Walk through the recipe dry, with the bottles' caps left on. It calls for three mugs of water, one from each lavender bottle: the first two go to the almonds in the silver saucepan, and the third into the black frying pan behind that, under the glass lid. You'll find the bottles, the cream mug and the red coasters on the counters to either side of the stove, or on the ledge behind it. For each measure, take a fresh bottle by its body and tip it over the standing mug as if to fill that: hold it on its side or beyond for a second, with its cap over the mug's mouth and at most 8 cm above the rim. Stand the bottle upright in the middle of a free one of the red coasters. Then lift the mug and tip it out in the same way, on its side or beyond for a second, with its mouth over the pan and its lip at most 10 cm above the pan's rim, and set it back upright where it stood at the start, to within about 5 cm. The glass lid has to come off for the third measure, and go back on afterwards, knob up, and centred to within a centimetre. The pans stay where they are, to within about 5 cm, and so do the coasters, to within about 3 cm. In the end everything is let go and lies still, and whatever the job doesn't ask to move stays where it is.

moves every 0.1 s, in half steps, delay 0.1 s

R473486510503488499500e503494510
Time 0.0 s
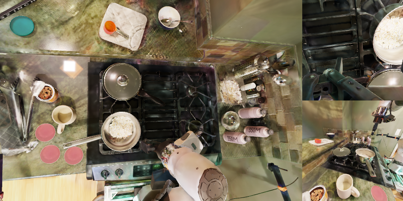C575 R541664232493599514400492506090e556602102

R401452530506458496500e512482538
R297410545513416494500e516466577
R317420541510428495500e513468574
R247402528511406498500e503460602
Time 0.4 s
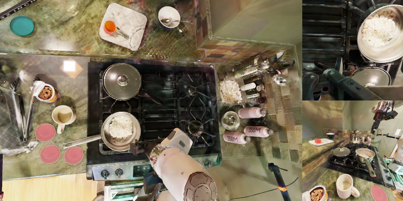C575 R527657234493598517401495484090e558601105

R202396500511388499500e491458619
R264418493506410500500e489468600
R263422470506412500500e478472600
R323442467502430501500e477480581
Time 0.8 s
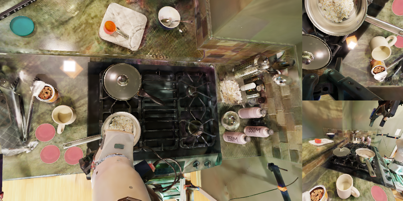C575 R484643233485597520423501436090e558596118

R383460477499452502500e480486559
R441476488496474501500
R479488499496486501500
R494492500496492501500
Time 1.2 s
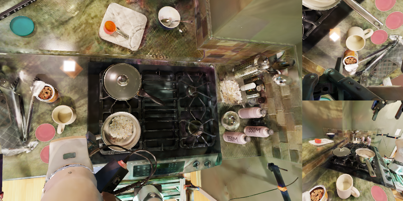C575 R470639230481597518436502423090e557594124

R499492497496494501500
R499492496
R501494498
R500496500
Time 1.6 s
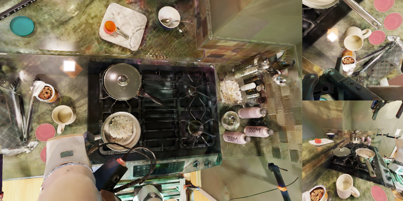C575 R469638230481597516438500421090e556594125

hold
hold
hold
hold
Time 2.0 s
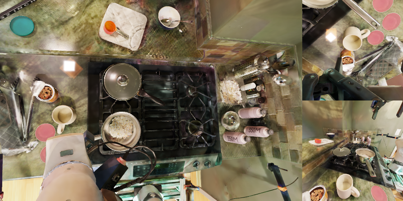C575 R469638230480597515439500421090e556594126

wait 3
R506502506500504500500e499500497
R522506522501512498500e496500501
R549514548502526494500e490500505
R581522578501544492500e484498509
R616532605502562488500e479498518
R650540625504576482500e475496523
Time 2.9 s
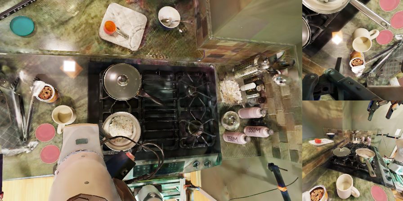C575 R477639237483597516429500429090e555594127

R682546636506588481500e473496531
R710548639509598480500e473496535
R737548636512604479500e476498540
R762548623514610477500e479498543
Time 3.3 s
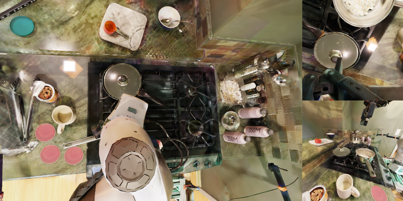C575 R507645257500598520406507466090e551594131

R685534582512580483500e485498531
R697532567515582482500e489500532
R725530553518590479500e493500533
R775532541522604474500e497500539
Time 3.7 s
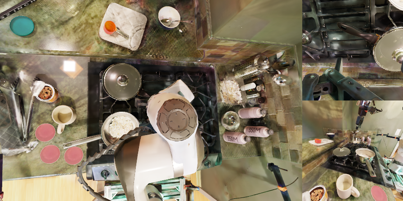C575 R542651270518597518402516513090e549593138

R706526528517576481500e499500529
R716532512517576481500e504500533
R726532493518582477500e508500532
R761530471522592472500e512502534
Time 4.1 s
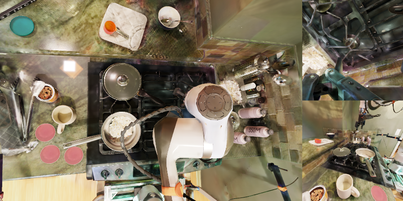C575 R580655273534593511419522555090e550593143

R772532451523594470500e517502536
R761534435523590470500e523502533
R731532424521580469500e524502529
R697528424519570470500e522502522
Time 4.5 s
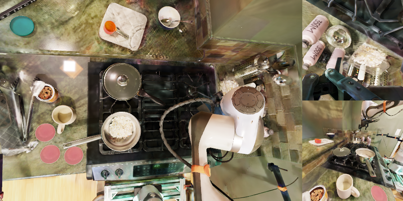C575 R623659263548588498459525588090e553593149

R662522426518560472500e519502517
R628518436515548475500e515502511
R595514452513536479500e509500505
R558510471510522482500e504500501
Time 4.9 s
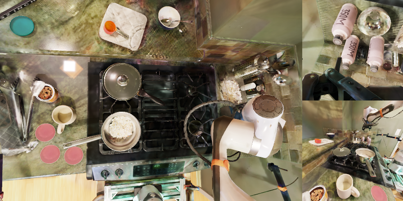C575 R650662250554583486492522597090e557594152

R526506492507510486500e497500497
R504504506506502489500
R494502513505498491500
R494502513503496491500
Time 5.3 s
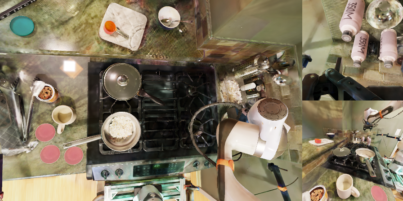C575 R656662246555582483501520598090e559594153

R494502511503496491500
R497502509503496491500
R496504507503498492500
R496504501
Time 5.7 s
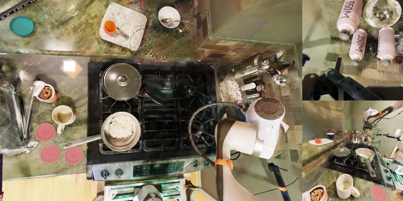C575 R656663248557580484500519598090e559594153

R497500497
R498496495
R498494495
R499496497
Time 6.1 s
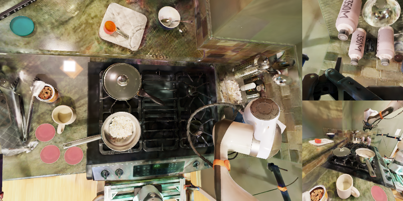C575 R656663248559580485500519598090e558594153

hold
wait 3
R502506501e505500504
R505516498500508500500e511502510
R510534495499516497500e523504520
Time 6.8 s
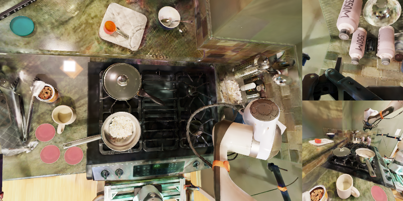C575 R655663247559579485501518598090e558594152

R515554493498526495500e537508534
R520572490494536492500e553514550
R523586489493542489500e565520562
R525592489493548483500e573526571
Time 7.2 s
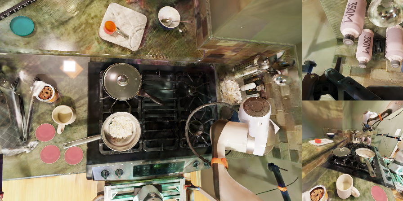C575 R657670244560577478513518597090e561595155

R528592493493550477500e579532580
R531586496494550473500e580540587
R532582500496548467500e580546588
R530574504498546463500e576550587
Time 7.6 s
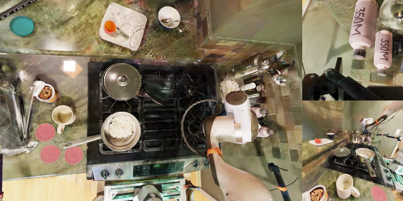C575 R661684240562569462538517591090e569598164

R528568505500542462500e569552583
R522558510500536464500e560552578
R520548511501530466500e551550568
R515534511501524473500e542544557
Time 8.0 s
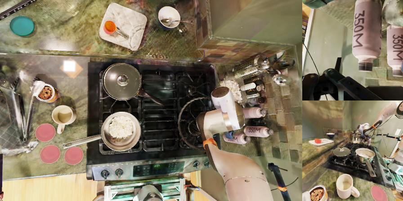C575 R664695239565557450557507582090e577603173

R511520512500518481500e532534543
R507508511499512489500e521524531
R505498510498508495500
R503494510497506497500
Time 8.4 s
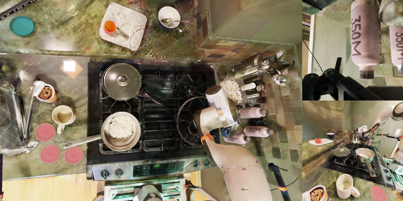C575 R666699239567552447562500578090e581607178

R501494509496506499500
R499496508496504499500
R499500508
R500504506
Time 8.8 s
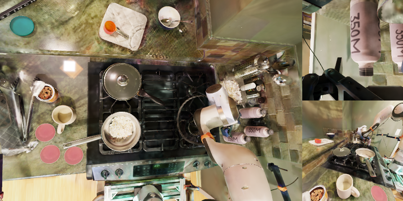C575 R666698240567550445564500577090e582608179

R501504503
hold
hold
hold
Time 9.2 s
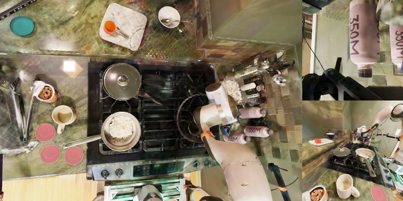C575 R666699240566550444564500577090e582609180

R499496497
R499496497
R499496497
R499496497
R499496497
R499496497
R499496497
R499496497
R499498496
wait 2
R499500496
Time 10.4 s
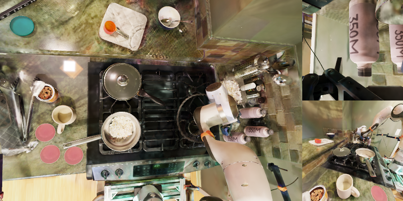C575 R666698241566550444564500577090e582609180

R499502496
R499502496
hold
hold
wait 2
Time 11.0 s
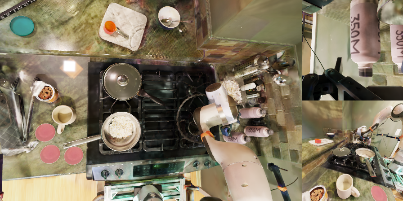C575 R666698240566550444564501577090e582608179

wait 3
R522516486
R541532472
R558544461
R552542465
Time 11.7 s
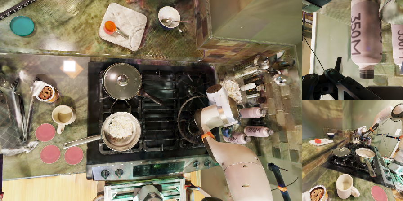C575 R668700237566550444564501577090e583608179

R546540469
R537536479
R532534486
R529532489
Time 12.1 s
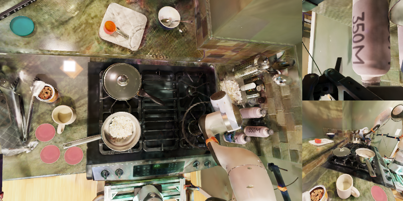C575 R676704231566550444564502577090e585608177

R526530492
R525528494
R522526497
R522526499
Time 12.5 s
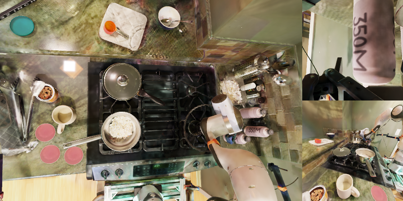C575 R678706228566550444564503577090e586609177

R520526498
R520526498505502498500
R517522499505502498500
R513520505505502498500
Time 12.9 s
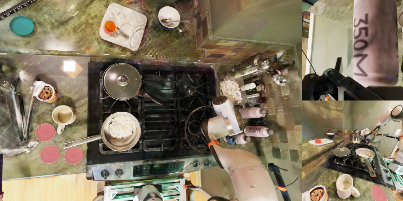C575 R680708227566550444564503577090e587609176

R510516508505502498500
R509516510505502498500
R508516509506502496500
R508516509506502496500
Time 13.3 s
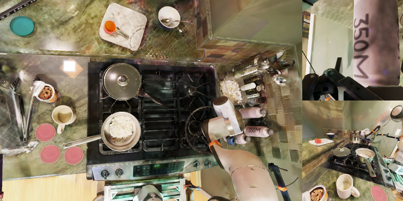C575 R680708227566550444564502577090e588609176

R508514507
R506510506501500498460
R504504506501500498460
R504498508500500500460
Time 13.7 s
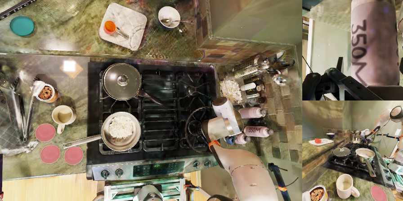C575 R681710227566550444564500577081e588610177

R502496507500500500460
R502494507500500500460
R499496502500500500460
R500498500497500501460
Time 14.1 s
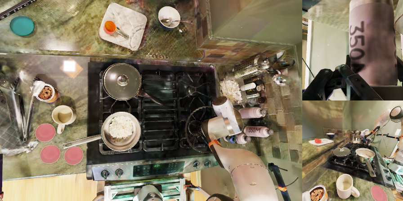C575 R682710228566550445564500577065e589610177

hold
hold
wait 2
R499496497
R499498497
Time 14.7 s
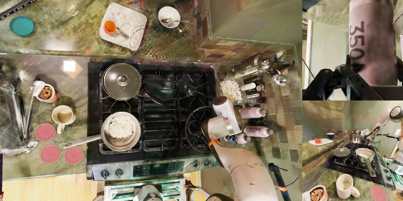C575 R682710228566550445564500577065e589610177

R499498497
R497498497
R497498497
hold
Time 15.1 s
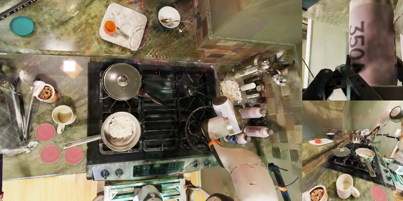C575 R682710228566550445564501577065e589610177

hold
hold
hold
R498476499
R498452499
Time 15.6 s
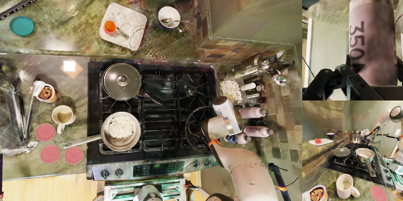C575 R682710228566550444564501577065e588610177

R495430496
R491414490500498500490
R480408489498492499490
R472410488498486499490
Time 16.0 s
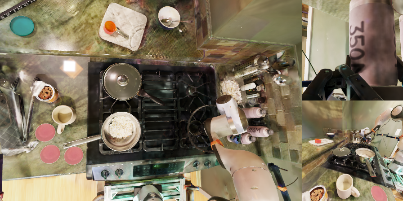C575 R683700228567549444563501577065e585607175

R463416492498480499490
R456422493498476499490
R453428501499470497490
R453432509499466497490
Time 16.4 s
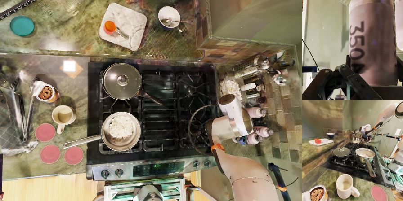C575 R680689229571547448558502582065e579603170

R454434516499462497490
R456432519499460496490
R454430524500458494490
R452430528500456494490
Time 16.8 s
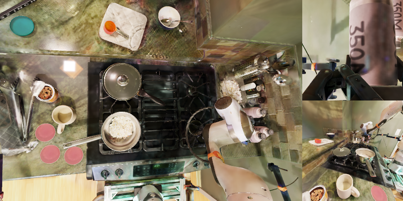C575 R674679234578548460545502589065e570598164

R443422536498450493490
R437414542499446491490
R451436526498458493490
R465462505498472493490
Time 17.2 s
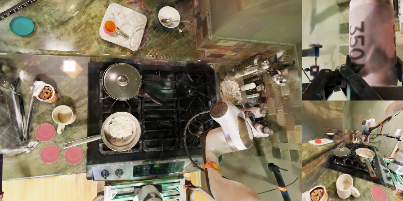C575 R667667242586546478524501597065e561595156

R482488492499484496490
R492504491499490497490
R496508492499492497490
R499506496501492498490
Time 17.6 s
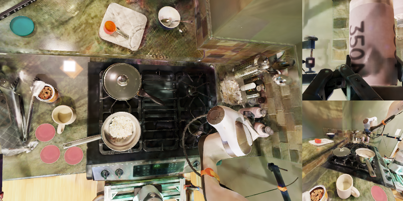C575 R664664243588545483518502598065e556594152

R500502494
R501498492
R500494494
R499496497
